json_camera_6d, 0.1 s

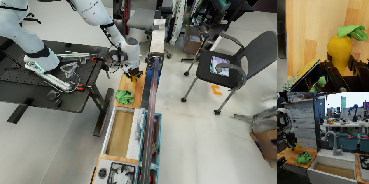R -33 -96 946, 1 53 85, 100 1 -1, 30. Camera 817, 0 -53 -85
{"arm": {"position": [-0.033, -0.096, 0.946], "rotation": [0.011, -0.849, 0.528, 1.000, 0.005, -0.012], "gripper": 0.030}}

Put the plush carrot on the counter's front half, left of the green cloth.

{"arm": {"position": [-0.036, -0.099, 0.947], "rotation": [0.010, -0.849, 0.528, 1.000, 0.006, -0.009], "gripper": 0.000}}
